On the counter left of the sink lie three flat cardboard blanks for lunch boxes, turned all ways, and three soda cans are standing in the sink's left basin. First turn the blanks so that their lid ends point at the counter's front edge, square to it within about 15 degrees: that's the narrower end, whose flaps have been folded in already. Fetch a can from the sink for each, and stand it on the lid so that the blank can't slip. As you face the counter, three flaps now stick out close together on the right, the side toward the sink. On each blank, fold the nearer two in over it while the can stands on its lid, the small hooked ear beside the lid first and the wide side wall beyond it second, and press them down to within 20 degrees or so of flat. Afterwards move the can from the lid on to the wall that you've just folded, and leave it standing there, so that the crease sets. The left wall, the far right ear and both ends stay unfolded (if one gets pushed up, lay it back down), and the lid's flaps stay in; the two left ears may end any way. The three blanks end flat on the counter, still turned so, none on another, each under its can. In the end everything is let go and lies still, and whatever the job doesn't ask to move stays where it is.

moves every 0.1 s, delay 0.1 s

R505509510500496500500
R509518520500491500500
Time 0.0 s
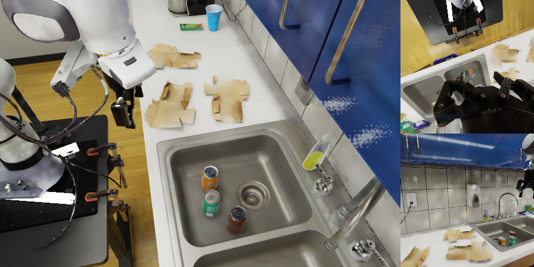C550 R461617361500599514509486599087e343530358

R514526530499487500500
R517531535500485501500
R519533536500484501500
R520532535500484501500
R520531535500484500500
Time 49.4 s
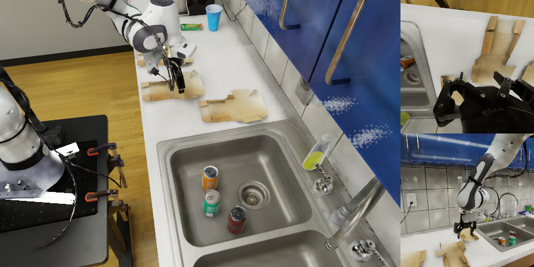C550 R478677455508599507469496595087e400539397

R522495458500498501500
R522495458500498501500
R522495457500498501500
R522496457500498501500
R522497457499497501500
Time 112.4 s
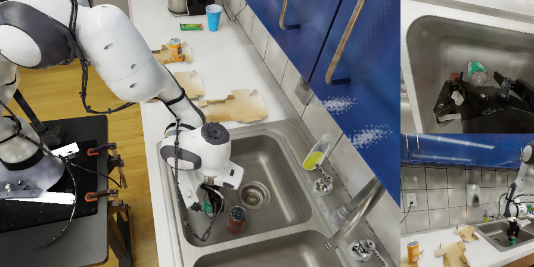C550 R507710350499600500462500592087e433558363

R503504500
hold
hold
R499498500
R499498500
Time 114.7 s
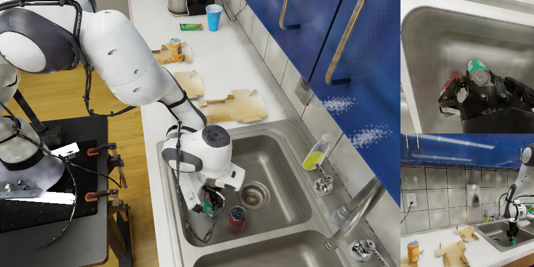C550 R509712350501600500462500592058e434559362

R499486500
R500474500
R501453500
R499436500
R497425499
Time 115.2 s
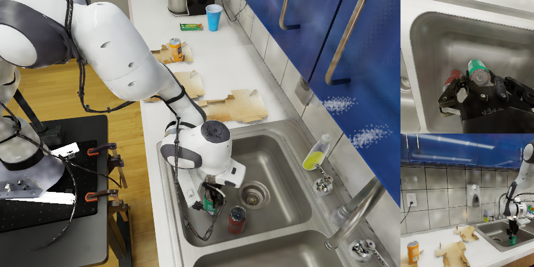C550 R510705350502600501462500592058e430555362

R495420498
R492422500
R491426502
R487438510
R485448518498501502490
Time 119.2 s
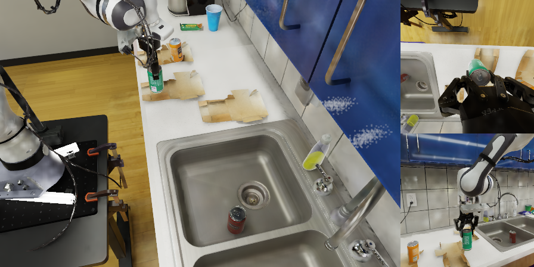C550 R455662458501600501474499596058e388531384

R500509535499504500490
R501508530499504500490
R502508528499503500490
R503508525499503500490
R504508524499503500490
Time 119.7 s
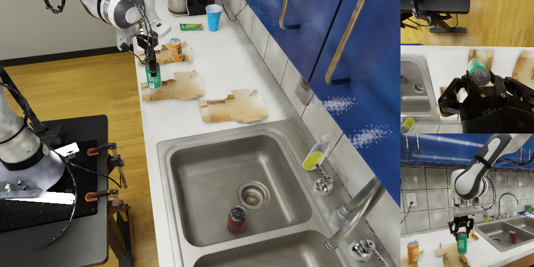C550 R452664465500600501475499597058e391532388

R504508523500503499490
R504507522500503499490
R504507522500503499490
R504506522500503499490
R504506522500503499490
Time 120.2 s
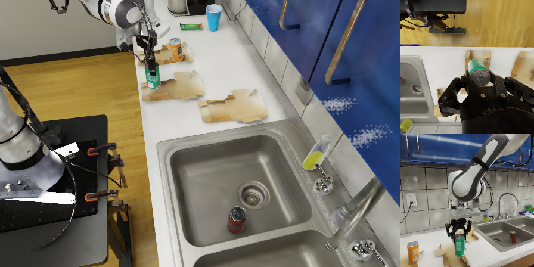C550 R451666468500600500475500597058e393533390

R505506520500503499490
R506505518500503499490
R508504516
R508503514
R508503514
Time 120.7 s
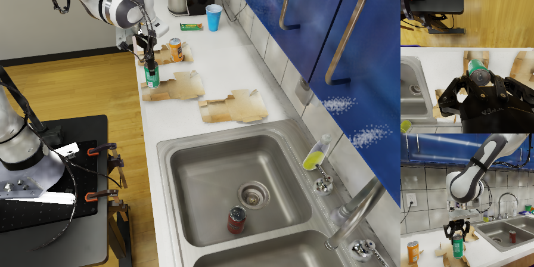C550 R450667470500600500476500597058e394534391

R508503513
R506503512
R504503508
R503502504
R502500500
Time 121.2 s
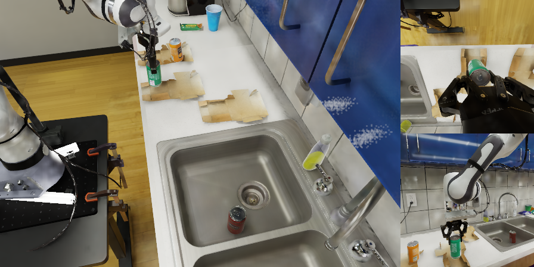C550 R451667473501600501478500598058e395535393

R501499498
R500498497
R499498497
R499498497
R499498497
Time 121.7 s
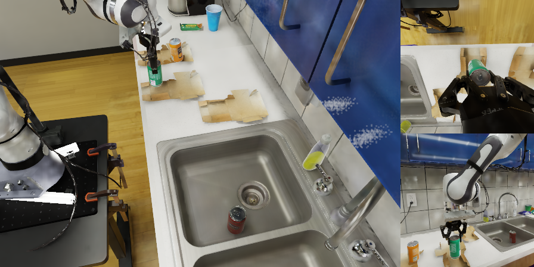C550 R452668474501600501478500598058e396536393

R499498497
R499498498
R499498498
R499498498
R499507498
R500514498
R500517499
R500520501
R500521503
R500521504
R500519504
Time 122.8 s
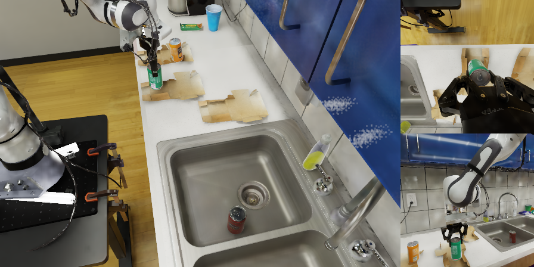C550 R452671473501600499477501597058e397537394

R501518504
R501517504
R501516504
R501515504
R500514504
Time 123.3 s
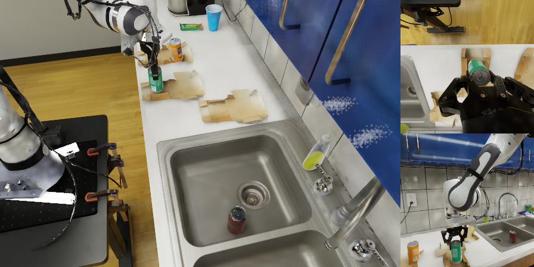C550 R452675473500600499477501597058e399538396

R500512504
R500510504
R500508504
R501507504
R500507503
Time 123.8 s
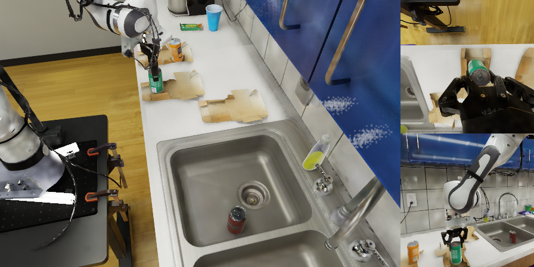C550 R452677473501600500478501597058e400539396

R500505502
R500503501500500500530
R500500501500500500530
R500500500500500500530
R500500500500500500522
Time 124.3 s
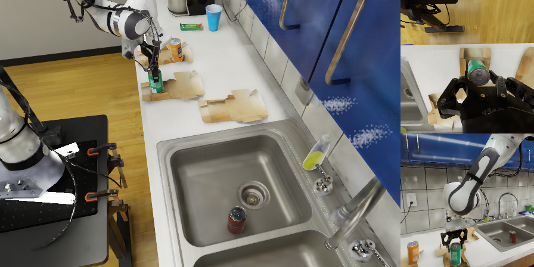C550 R452678474501600500478500598069e401540397

R500500500500500500514
R500500499500500500505
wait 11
R505488500
R511475501
R522469499501499501500
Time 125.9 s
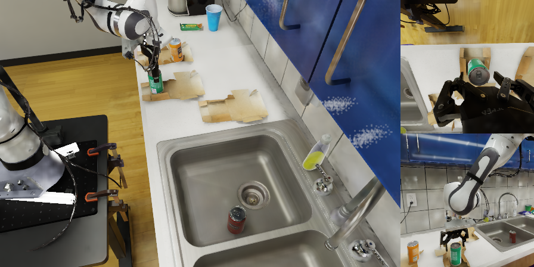C550 R453678474501600501478500598087e401539397

R531466497502498503500
R537474492503497506500
R539484489505496507500
R534497482506495508460
R528507477507495509460
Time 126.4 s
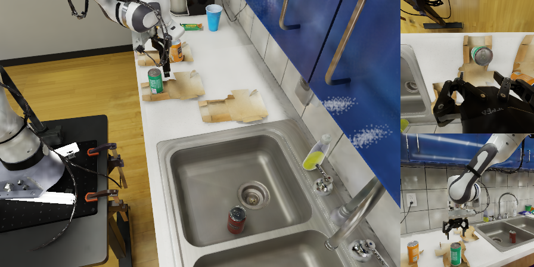C550 R465669471501600505478496597086e402538393

R519515473507495509460
R513519472507495509460
R509522471508495508460
R507522471509495507460
R505526474509495506460
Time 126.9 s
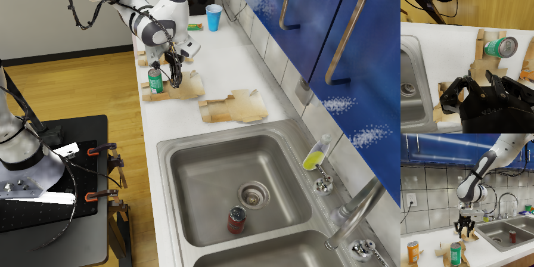C550 R474675458492599511475488596043e408540389

R504530476508495505461
R500536484507496504470
R496540491505497503479
R494535499505498502488
R494529505506499502500
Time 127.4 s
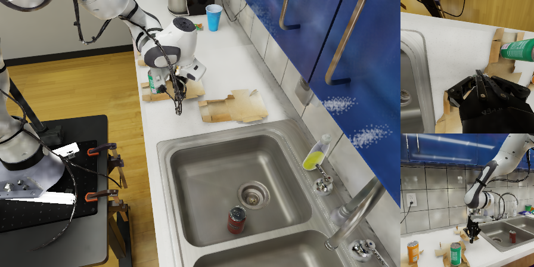C550 R475687447487598515472482594001e414543386

R496520508506499501500
R498514508507499501500
R499510508507499501500
R499508508507499502500
R499506509506499502500
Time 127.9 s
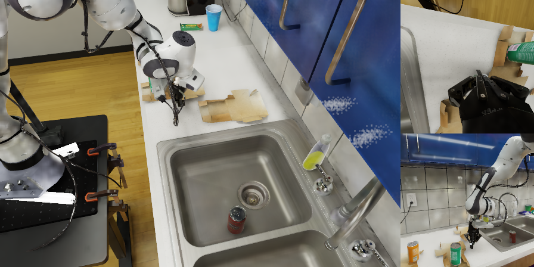C550 R474694448486597519472478593000e419547386

R499505511506499502500
R499504514507499501500
R499503517507500501500
R499502518507500502500
R499501518507500502500
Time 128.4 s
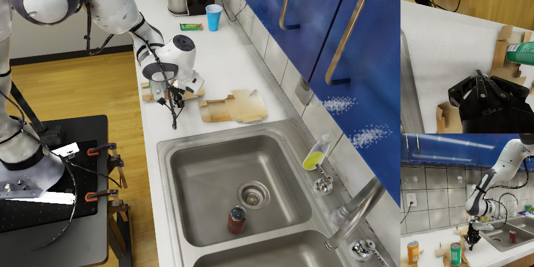C550 R473696450485596523472474592000e421548385

R500500518506499501500
R501499518505499501500
R502497518503499501500
R502495519502500501500
R502494520498500500500
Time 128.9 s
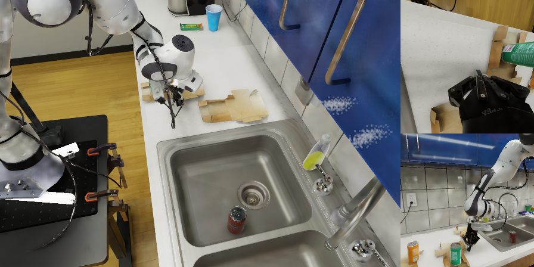C550 R472696453485596525472471592000e421549386

R500492520493500499500
R499492520489499498500
R498490519486499498500
R498489518484499498500
R499489517483500498500
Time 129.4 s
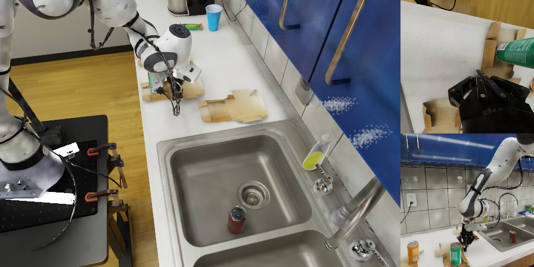C550 R471695459488598516470481594000e418549392

R500493516485500498500
R500497516486501499500
R500504513491501500500
R501510511494501501500
R503514507497500501500
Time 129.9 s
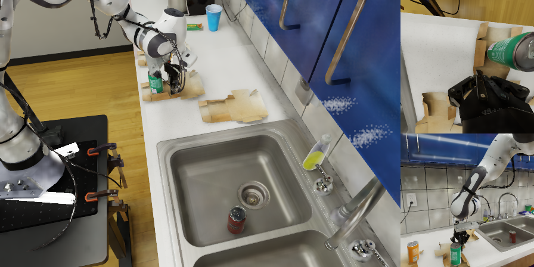C550 R470692465492600501469497595000e414550401

R503515504497500502500
R504513503
R504511504
R503509504
R502507504
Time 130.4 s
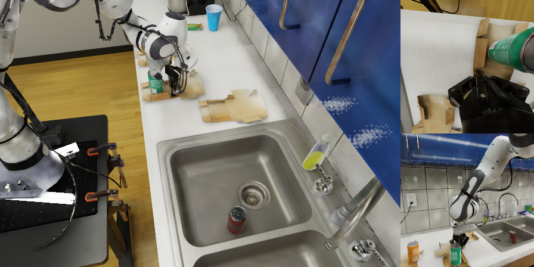C550 R470696466491600499469498595000e415553403

R502507503
R501507503
R503492502499502500500
R504478501499503499500
R512473493503503499500
R518470485506503499500
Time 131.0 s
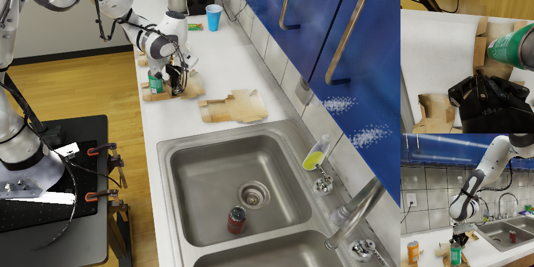C550 R471695466492600500471498596000e415552402

R521475476510504500500
R522481471513504500500
R520489472513503501500
R516493476512502501500
R511496483511501501500
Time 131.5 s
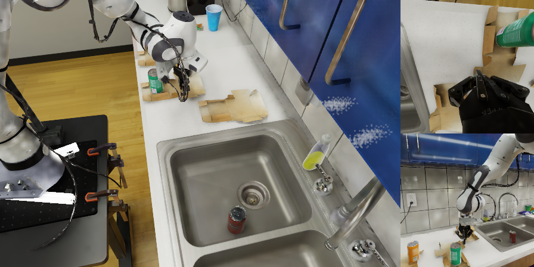C550 R482688458495599510477489597000e416548395

R504496492508500501500
R502496495507499500500
R501495497507499500500
R502495497507499500500
R503496496506500501500
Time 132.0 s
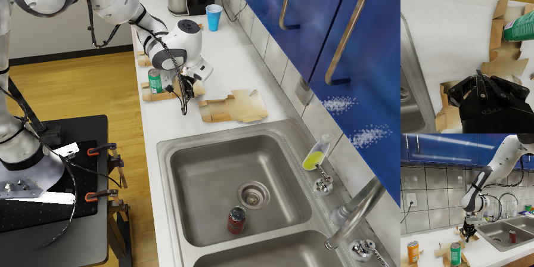C550 R486689453495598518478481596000e418548390

R503496495506500501500
R503496496506500501500
R503497497506499500500
R502497499505499500500
R500497501504499500500
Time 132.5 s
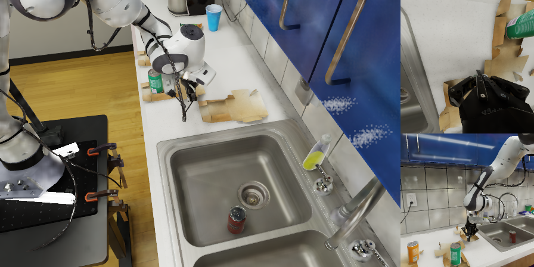C550 R489688450495597522480477595000e419548387

R498497503503499501500
R497497504503499501500
R497497504503499501500
R497498504503499501500
R498498503
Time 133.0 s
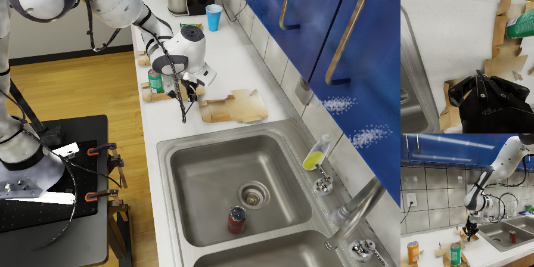C550 R489688450495597524480476595000e420548386

R499499501
hold
hold
hold
hold
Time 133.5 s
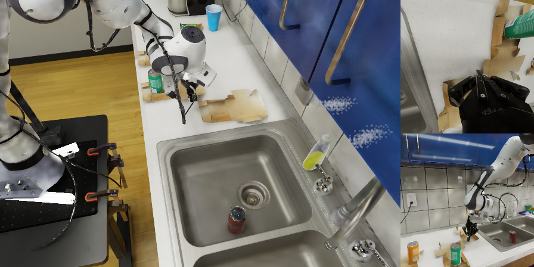C550 R489688450495597526479474594000e420548385

hold
R502507502502498500500
R505514504504496501500
R505519505505497501500
R506522505506499501500
R507521507506500501500
R507517509506500501500
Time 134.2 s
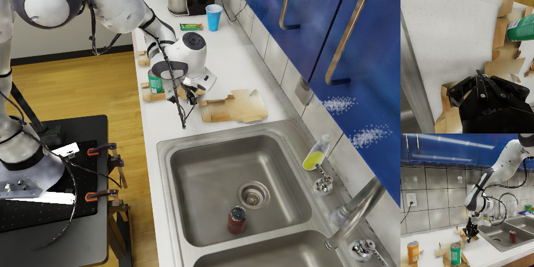C550 R488691450493595529477470592000e423550384

R507513511506500501500
R506510514506500501500
R506508516508500502500
R505507517509500502500
R505506517509500502500
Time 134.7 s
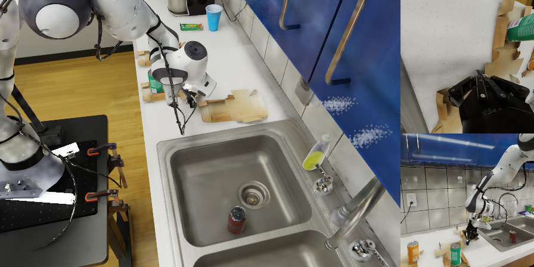C550 R487695453490593536477463590000e426553381

R505506517509501501500
R506503517506501501500
R505501516504501500500
R505497515
R505494514500500499500
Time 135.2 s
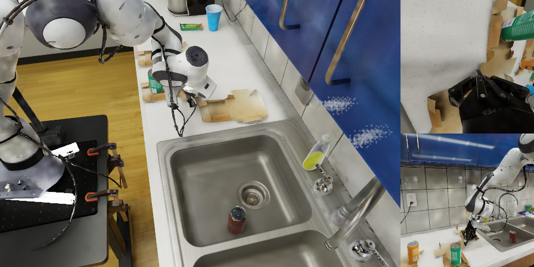C550 R486695457489590543478456587000e429555379

R504492514495500499500
R504491513491501498500
R502490514484501496500
R499488514479501495500
R498488516476501495500
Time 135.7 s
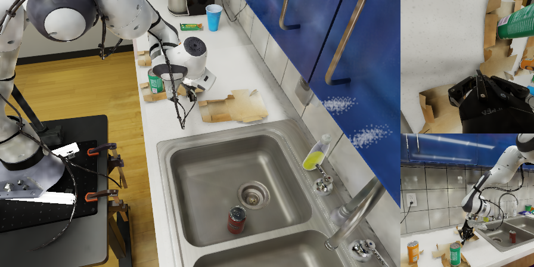C550 R487693462492593537476462589000e426554385

R498489517475502495500
R499494515476502495500
R501500513476502494500
R502507510481502495500
R504512509485503496500
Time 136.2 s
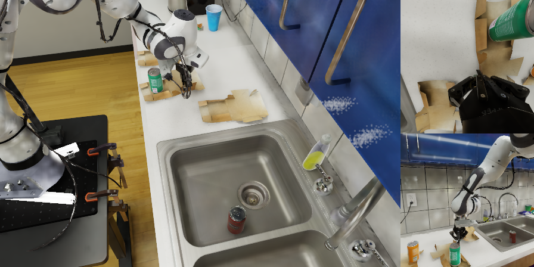C550 R483690469497599511473488596000e417552400

R506517508490503497500
R509520506493502498500
R510519504494502499500
R510517504495502499500
R509514503495502498500
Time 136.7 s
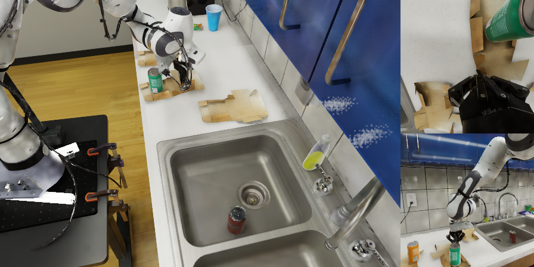C550 R481694472499600504474496596000e416555406

R508512503496501498500
R507510502496501498500
R508508502496501498500
R508507501496501498500
R508506501496501498500
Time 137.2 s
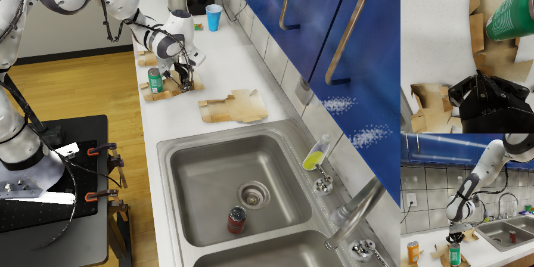C550 R482696473499600503474496596000e417557407

R507486501496501498500
R505466501496501498500
R501453501496501498540
R496445499496502498540
R490446498496502499540
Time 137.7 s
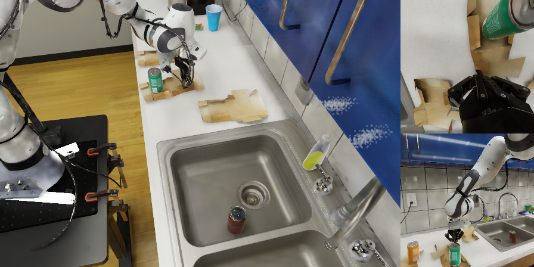C550 R483689474499600504474496596007e415554406

R486450496496502499540
R480457494496502499540
R475461494496502499540
R468467494497502499540
R463471494497502500540
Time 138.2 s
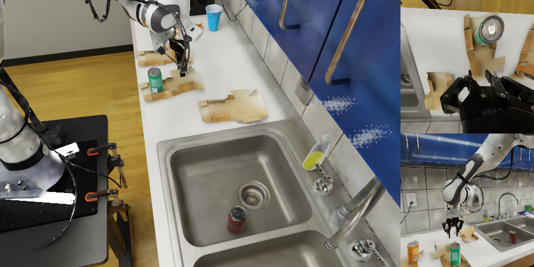C550 R478672476500600503473497596050e407545402

R460478494497502500534
R462484493497502500525
R467488493497502499517
R477492493497502499508
R482493494497503499500
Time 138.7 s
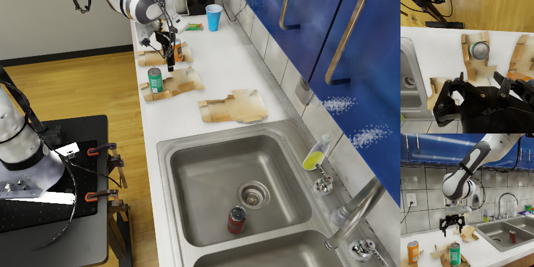C550 R466666476500600502473498596087e400539398

R485494495498503499500
R487494496498503499500
R487494497498502499500
R488494497498502498500
R488494498498502498500
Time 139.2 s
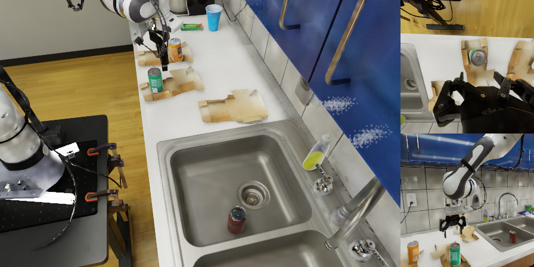C550 R461665475499600502473498596087e397537396

R489494498498502498500
R491495498499502498500
R494495497499502498500
R497496497499502498500
R499496498499502498500
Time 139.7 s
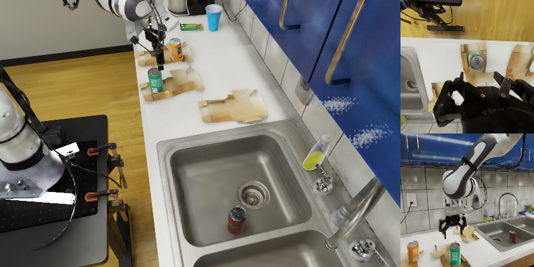C550 R458664475499600501473499596087e395536396

R500497499499502498500
R500497499499503498500
R500497499499503498500
R501497499
R501498499
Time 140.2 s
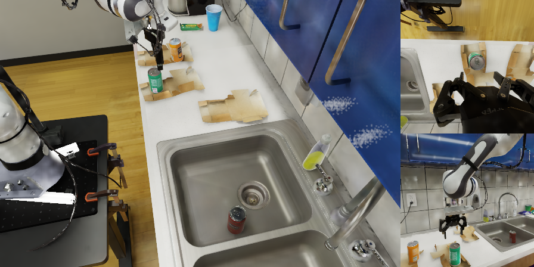C550 R457664475499600501475499597087e394536395

R501499499
R502500499
R502501499
R502501499
hold
